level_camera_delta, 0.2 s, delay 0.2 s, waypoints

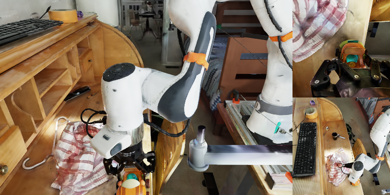R -41 480 367, 4 100 0, 100 -4 3, 69. Camera 532, 0 48 87, 100 0 0

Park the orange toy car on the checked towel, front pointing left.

R492510492500502504460
